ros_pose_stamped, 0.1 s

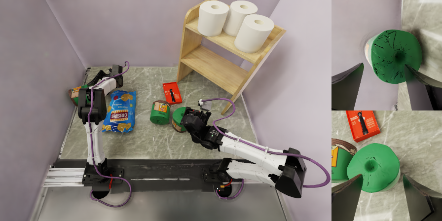R 257 -145 166, 90 -8 -43, -16 -97 -16, 66. L 503 431 101, 30 88 -36, -3 -37 -93, 70. Camera -121 11 857, 52 -3 -86, -2 -100 2
right_pose: {position: {x: 0.2572, y: -0.1451, z: 0.1659}, orientation: {x: -0.837, y: 0.113, z: -0.535, w: 0.026}}
right_gripper: {position: 0.0664}
left_pose: {position: {x: 0.5034, y: 0.4312, z: 0.1008}, orientation: {x: -0.820, y: 0.098, z: -0.118, w: 0.551}}
left_gripper: {position: 0.0697}

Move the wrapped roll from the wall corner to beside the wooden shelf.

right_pose: {position: {x: 0.2651, y: -0.1458, z: 0.1599}, orientation: {x: -0.836, y: 0.113, z: -0.536, w: 0.026}}
right_gripper: {position: 0.0677}
left_pose: {position: {x: 0.5066, y: 0.4453, z: 0.0978}, orientation: {x: -0.822, y: 0.087, z: -0.109, w: 0.553}}
left_gripper: {position: 0.0690}
